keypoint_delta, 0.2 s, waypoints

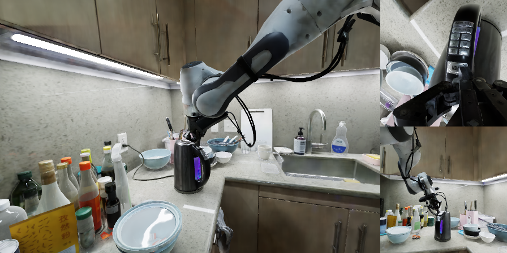R 27 177 669, 5 88 46, -78 33 -54, 0. Camera 426, -1 15 99, 100 4 0

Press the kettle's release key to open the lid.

R499513502497500498504497504
